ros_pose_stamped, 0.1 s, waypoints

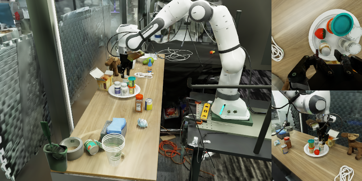R 654 -54 98, 1 0 -100, 37 93 0, 49. Camera 201 1320 769, 23 -85 -48, -96 -27 0
pose: {position: {x: 0.6542, y: -0.0541, z: 0.0980}, orientation: {x: 0.190, y: 0.982, z: 0.001, w: 0.003}}
gripper: {position: 0.0493}

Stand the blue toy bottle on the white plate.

pose: {position: {x: 0.6453, y: -0.0602, z: 0.1210}, orientation: {x: 0.187, y: 0.982, z: 0.002, w: 0.001}}
gripper: {position: 0.0491}
